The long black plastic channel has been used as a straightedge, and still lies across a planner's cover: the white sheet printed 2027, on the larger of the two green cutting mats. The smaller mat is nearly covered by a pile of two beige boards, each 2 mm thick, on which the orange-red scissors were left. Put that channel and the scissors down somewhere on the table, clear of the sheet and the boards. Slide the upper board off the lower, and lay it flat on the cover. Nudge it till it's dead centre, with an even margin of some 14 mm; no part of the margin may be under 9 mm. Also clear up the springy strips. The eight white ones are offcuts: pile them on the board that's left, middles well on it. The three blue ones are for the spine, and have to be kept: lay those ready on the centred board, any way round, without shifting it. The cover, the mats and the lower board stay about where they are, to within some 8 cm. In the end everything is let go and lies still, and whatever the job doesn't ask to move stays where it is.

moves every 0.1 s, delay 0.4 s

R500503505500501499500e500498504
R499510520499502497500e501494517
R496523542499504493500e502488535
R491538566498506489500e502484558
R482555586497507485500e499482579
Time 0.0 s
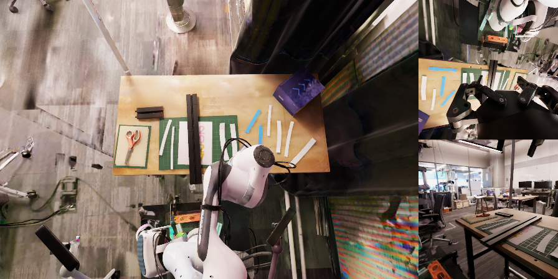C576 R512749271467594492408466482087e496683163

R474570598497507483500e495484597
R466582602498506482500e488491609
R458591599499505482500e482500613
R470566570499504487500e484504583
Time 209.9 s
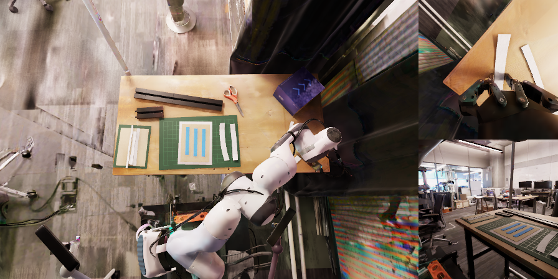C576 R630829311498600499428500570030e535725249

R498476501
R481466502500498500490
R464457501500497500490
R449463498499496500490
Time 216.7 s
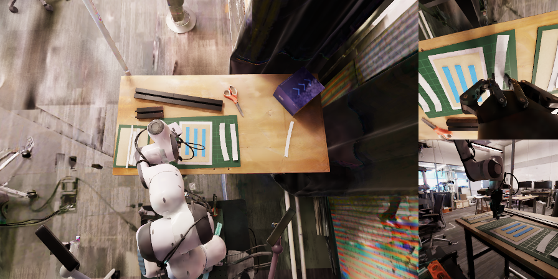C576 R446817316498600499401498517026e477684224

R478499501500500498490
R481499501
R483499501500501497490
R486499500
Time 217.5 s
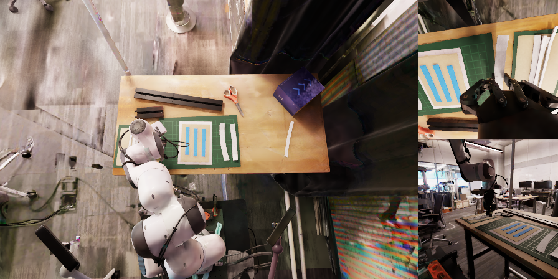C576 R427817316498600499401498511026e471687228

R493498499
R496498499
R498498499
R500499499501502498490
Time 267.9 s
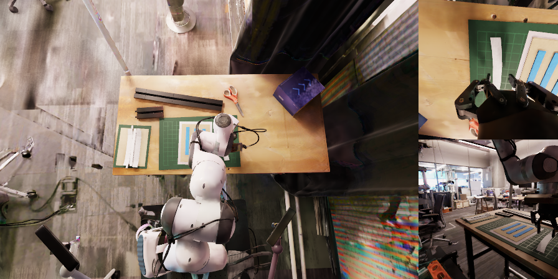C576 R518822325502600499401502490050e492688233

hold
R501507501
R502513501
R502516501
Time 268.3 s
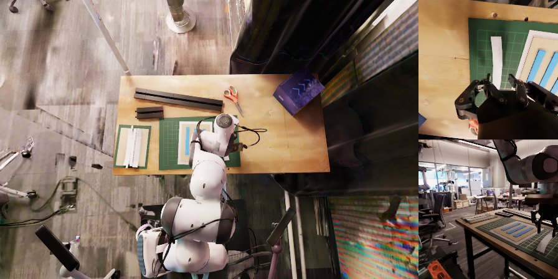C576 R518822326501600499401500489050e492688233

R502515501
R501512501
R501509501
R501507501
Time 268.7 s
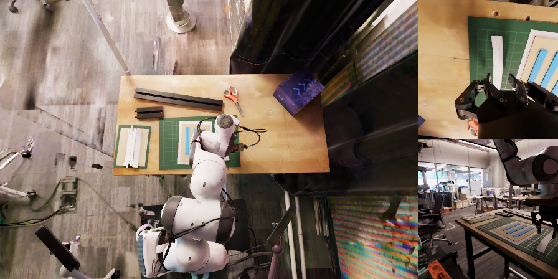C576 R518824326500600500401500489050e492689234

R500506501
R500505501
R500505501
R500504501500500500460
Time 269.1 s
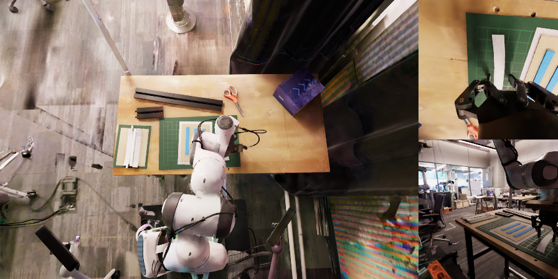C576 R519828326500600499401500489050e492690236

R500503501500500500460
R500503500500500500460
R501505499500500500462
R500503497500500500472
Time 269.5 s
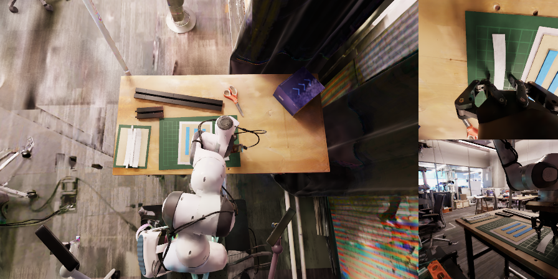C576 R519829326500600499401500489049e492691237

R500503497500500500473
R500489497500500500473
R500474497500500500473
R486461496
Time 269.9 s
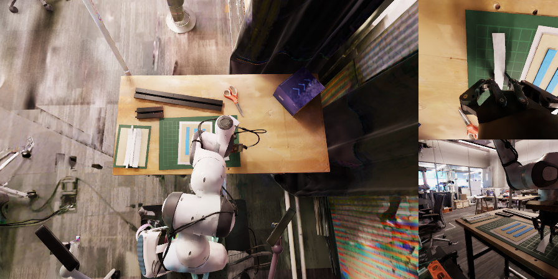C576 R519828326500600500401500488027e492690236

R470451494499501500490
R456460491
R449472489498503499490
R448486486498504499490
R449495483497504498490
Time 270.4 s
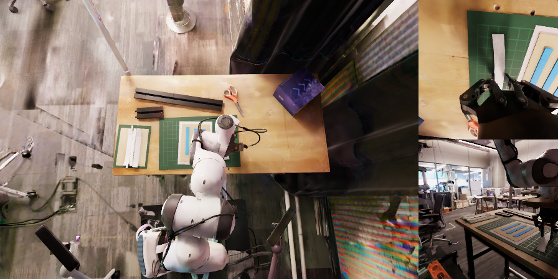C576 R518824327499600502401500488027e492689234

R451497482497504498490
R452496483498504498490
R452494484498504498490
R453493485498504498490
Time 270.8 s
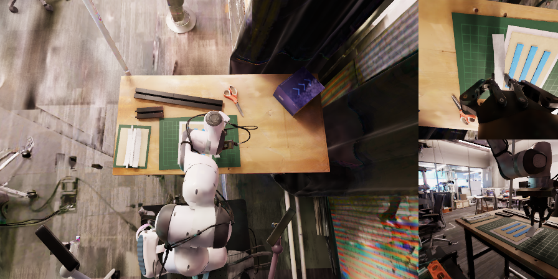C576 R503816328498600502401498488027e489686229

R453493485499505498490
R453493485499505497490
R454493484498504497490
R454493485498504497490
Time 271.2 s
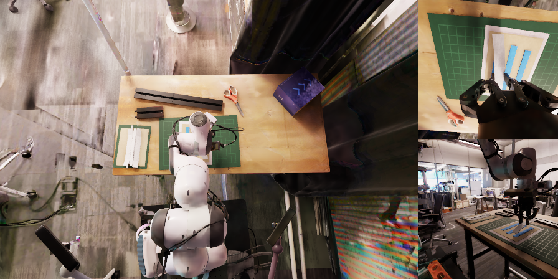C576 R488817327498600501401498490027e485685228

R455493485498504497490
R455493486499504497490
R456493488499504497490
R456493489499505497490
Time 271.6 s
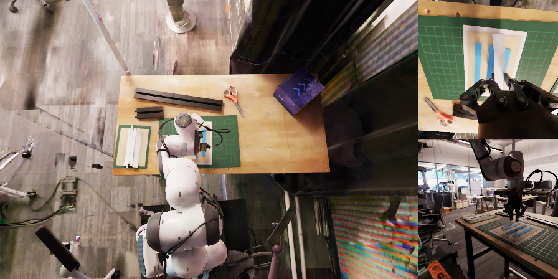C576 R472817325498600501400498492027e482685227

R456493491499505497490
R456494492498505497490
R455495493498504496490
R455497495498504496490
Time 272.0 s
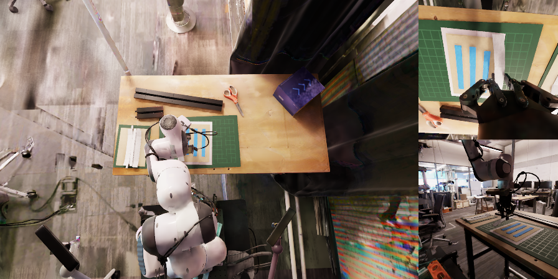C576 R455817322497600501400497494027e479685226

R455498496498504496490
R455499497499504496490
R455500497499505496490
R455500497499505496490
